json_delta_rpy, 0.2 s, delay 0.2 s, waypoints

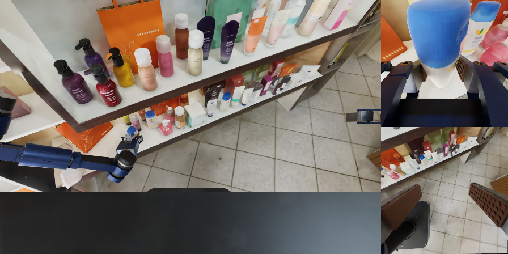R 284 -443 552, 55 -3 -84, -1 -100 3, 75. L 498 290 86, 83 7 -55, 9 -100 1, 39. Base. Camera 21 -1 925, 53 -1 -85, 0 -100 1

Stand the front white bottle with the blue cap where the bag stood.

{"right": {"position": {"x": 0.0, "y": -0.2, "z": 0.3}, "rotation": {"roll": -0.1, "pitch": -0.1, "yaw": 0.0}}, "left": {"position": {"x": -37.5, "y": 75.1, "z": -0.3}, "rotation": {"roll": 0.2, "pitch": 0.3, "yaw": 4.9}, "grip": 0.43}, "base": {"forward": -0.2, "left": 0.3, "turn_left": 0.0}}
